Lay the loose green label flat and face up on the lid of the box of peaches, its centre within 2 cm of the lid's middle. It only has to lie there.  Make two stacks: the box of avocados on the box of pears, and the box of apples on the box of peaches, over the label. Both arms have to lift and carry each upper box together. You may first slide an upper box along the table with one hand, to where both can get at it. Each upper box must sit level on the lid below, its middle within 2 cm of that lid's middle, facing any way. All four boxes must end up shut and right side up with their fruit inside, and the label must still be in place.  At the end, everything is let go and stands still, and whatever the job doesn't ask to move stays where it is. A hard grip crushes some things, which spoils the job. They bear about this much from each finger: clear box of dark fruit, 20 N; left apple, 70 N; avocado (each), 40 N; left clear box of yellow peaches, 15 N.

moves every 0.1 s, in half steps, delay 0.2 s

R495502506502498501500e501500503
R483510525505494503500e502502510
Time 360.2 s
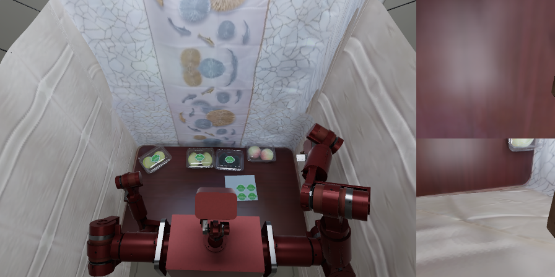C557 R604741378499596528506472596074e566645305 L403811375500597524505476597074e425798321

R464518549510488503500e501504521
R445526568515484505500e501508530
R427534582519482507500e501510537
R411542591522480509500e505512543
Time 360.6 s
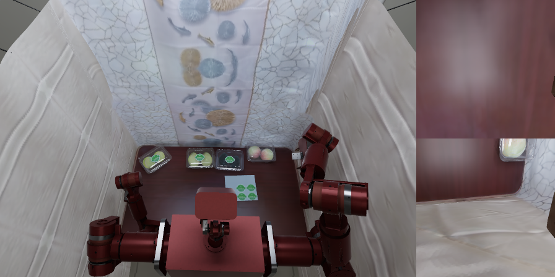C557 R595745389493593536497463593074e566646309 L403811375500597524505476597074e425798321

R397546596526480511500e504516549
R392548593526486511500e504520554
R388552587526492511500e505524556
R391556577523496512500e508528560
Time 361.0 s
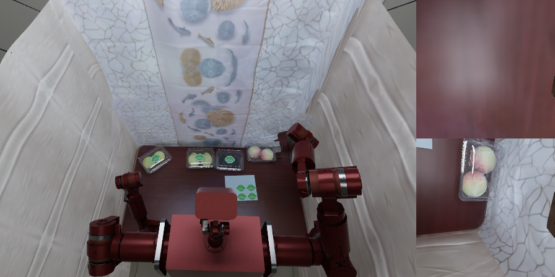C557 R576753406483585550488448585074e566649318 L403811375500597524505476597074e425798321

R398560563517504511500e508532563
R409566546512510508500e508534563
R422574525506514505500e508538563
R436582506495520504500e509542561
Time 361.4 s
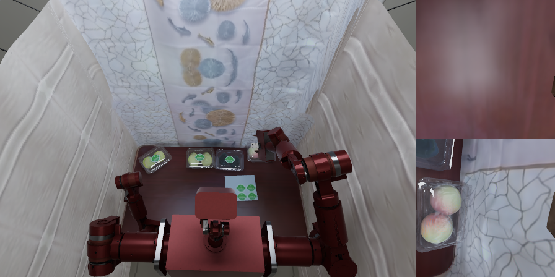C557 R554766420478576561492436576074e568655330 L403811375500597524505476597074e425798321

R447588484487524503500e510544559
R454590463481522497500e510544555
R458590442472522497500e517544554
R463584427468520497500e514544548
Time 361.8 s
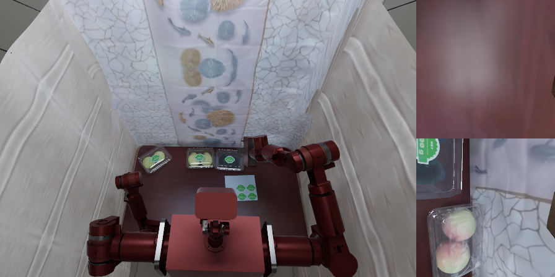C557 R542783417487580559503441581074e569664341 L403811375500597524505476597074e425798321

R464576417463518497500e510542541
R468562414463512497500e510538534
R470550417466510501500e508534529
R473536430470508501500e506528523
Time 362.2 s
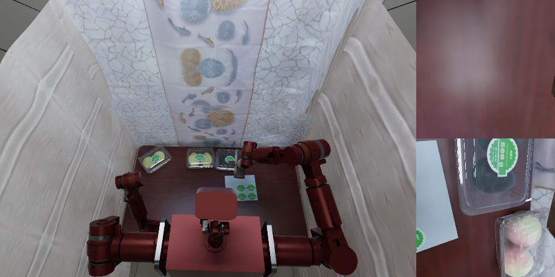C557 R534799400495592538511463592074e571672350 L403811375500597524505476597074e425798321

R480524447478506500500e504522518
R489514469488502501500e502514510
R497506489e502506505
hold
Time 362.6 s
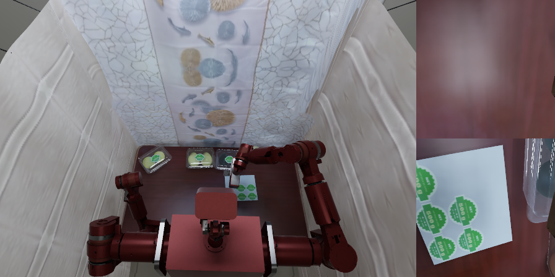C557 R530804388496597523514478596074e572676354 L403811375500597524505476597074e425798321

hold
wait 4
R501510503498502499500e495510504
R506538505493502496500e490534515
R512572506486504493500e485562526
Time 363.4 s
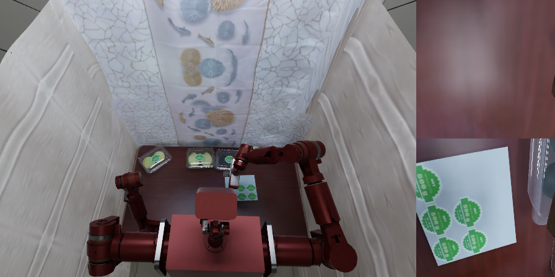C557 R530806389496598521515479597074e572681356 L403811375500597524505476597074e425798321

R511598501481504493500e480586530
R505610496479502496500e477598528
R498610490480500499500e476600521
R492600485482498500500e479594514
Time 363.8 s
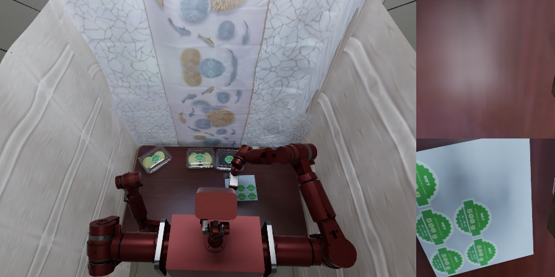C557 R532823389500599510515490598074e569693360 L403811375500597524505476597074e425798321

R487578482486496502500e483576507
R488548487492498503500e489548503
R496520494e496518500
R501504498
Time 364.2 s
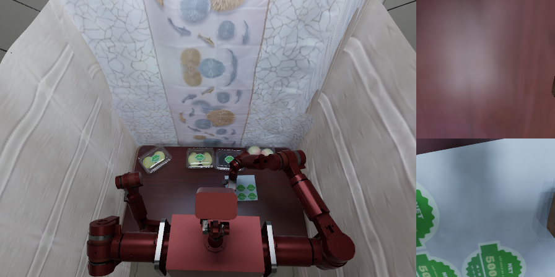C557 R530840386499600500514500599074e565708362 L403811375500597524505476597074e425798321

hold
hold
hold
hold
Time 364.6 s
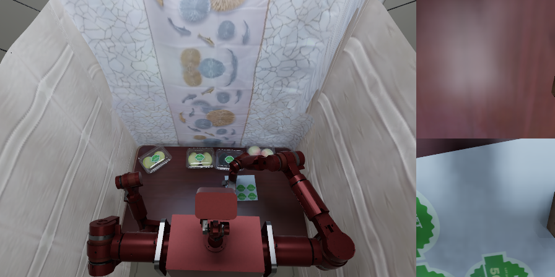C557 R530840386499600500514500599074e565709362 L403811375500597524505476597074e425798321

R501502503499500497500
hold
R499502502
R500504500
R500504500
hold
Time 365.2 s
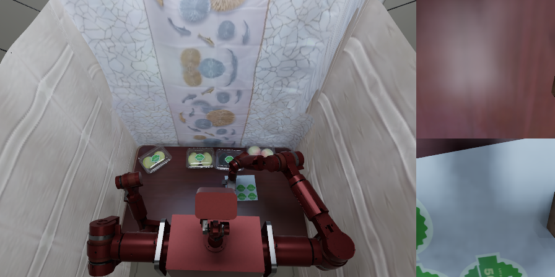C557 R530840387500600500514500599074e564710362 L403811375500597524505476597074e425798321

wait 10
R500498500
hold
hold
hold
hold
R500500500500500500466
R501500498500500500466
R500500500500500500488
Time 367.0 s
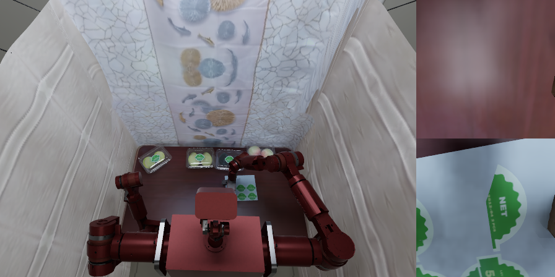C557 R530840388500600500514500599052e564710362 L403811375500597524505476597074e425798321

R500500500500500500493
R500500500500500500493
R500500500500500500493
R500502500
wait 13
R500474500
R500450500
R505422512
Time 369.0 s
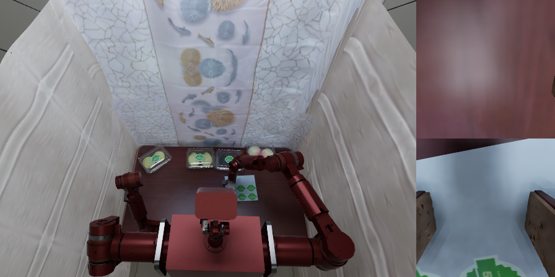C557 R530839387501600500513500599048e565707362 L403811375500597524505476597074e425798321

R511402517
R521398529e546426499
R530402538e555436501
R521444524
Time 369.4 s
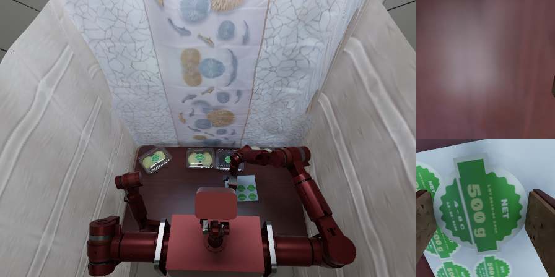C557 R532821389501600499513500599048e568696361 L403811375500597524505476597074e425798321

R505484507
hold
hold
hold
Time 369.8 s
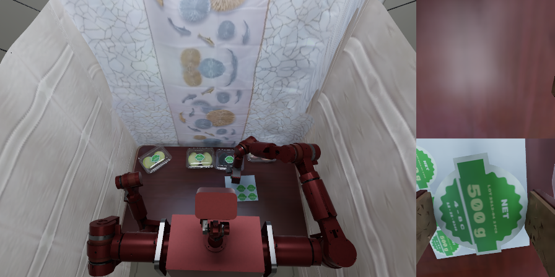C557 R535813393501600500514500599048e574690361 L403811375500597524505476597074e425798321

R501502503501504503490e504498500
R504506513506514505490e506498501
R510508528511526505490e507496499
R519510541514538507490e507494499
R528512550519550512490e510492498
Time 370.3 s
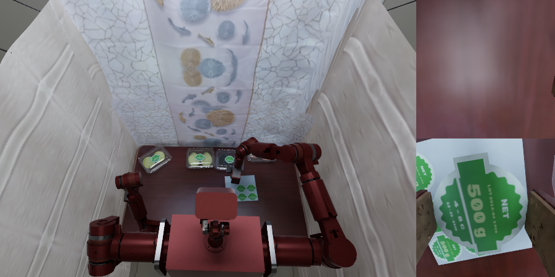C557 R536815395498600504524497597048e575689361 L403811375500597524505476597074e425798321

R541510561522558514490e512492499
R551504571526562515490e514492498
R562498577527566518490e514490498
R575490581530568520490e516490499
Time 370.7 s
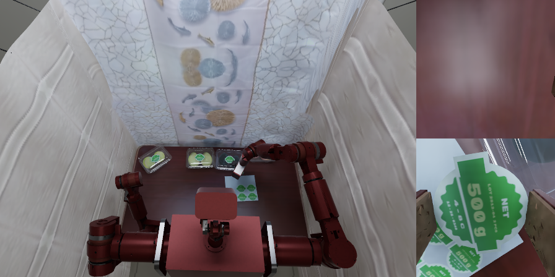C557 R543817408493597522563487577048e577688361 L403811375500597524505476597074e425798321

R585482579532568521490e516490499
R590474575530562520490e516490499
R591468569530556520490e514492498
R587466558528548519490e514492498
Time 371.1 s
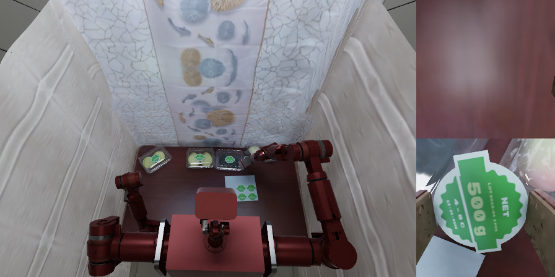C557 R560814425496589546594487533048e580686360 L403811375500597524505476597074e425798321

R577468546523542516490e513494500
R560474533519530512490e510496498
R536484518512518506490e504498500
R514494507504506502490e503498499
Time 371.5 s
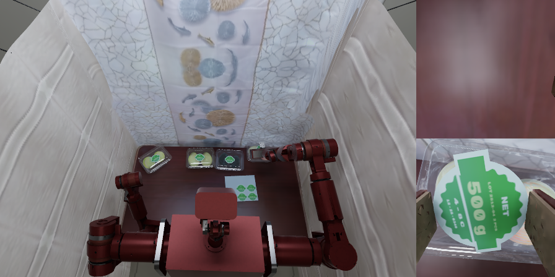C557 R576807435502579561600496501048e582685360 L403811375500597524505476597074e425798321

hold
hold
hold
hold
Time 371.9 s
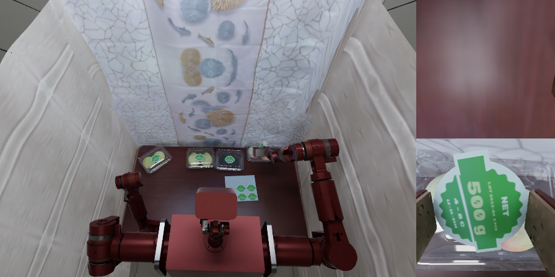C557 R577807435503578562600497499048e582685360 L403811375500597524505476597074e425798321

R499508506
R500520513
R500522513
R501522512
R502524514
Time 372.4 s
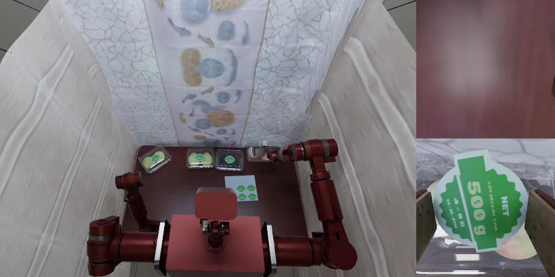C557 R577809438503578563600497499048e583688361 L403811375500597524505476597074e425798321

R501522512
R500518509
R501518507
R500512504
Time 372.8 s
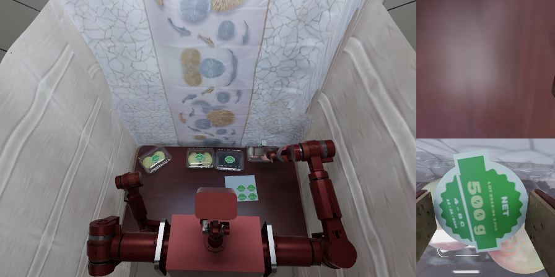C557 R577813440503578563600498499048e583692363 L403811375500597524505476597074e425798321

hold
R500500500501498498514
R500500500501498498513
hold
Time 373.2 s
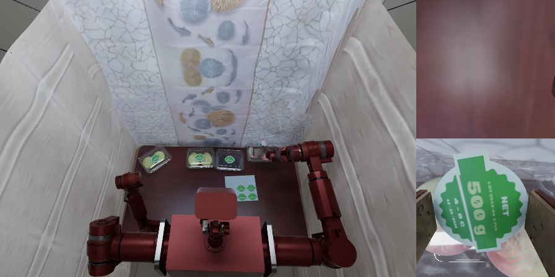C557 R578815441503578563600497499055e583694364 L403811375500597524505476597074e425798321

hold
hold
hold
R500500500500500500513
